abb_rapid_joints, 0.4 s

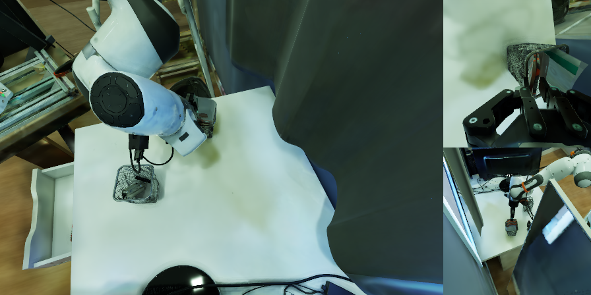R joints 41 41 -9 -97 51 131 -41, 512 450 131, -22 46 -86, -57 65 50, 21. Camera 801 272 628, -32 31 -89, 69 73 1
MoveAbsJ [40.6,41.1,-8.6,-97.5,50.8,130.7,-41.1], vmax, fine, tool0;
g_MoveTo 21.3;

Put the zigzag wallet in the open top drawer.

MoveAbsJ [40.8,40.2,-8.9,-97.9,50.4,130.0,-40.5], vmax, fine, tool0;
g_MoveTo 0.0;
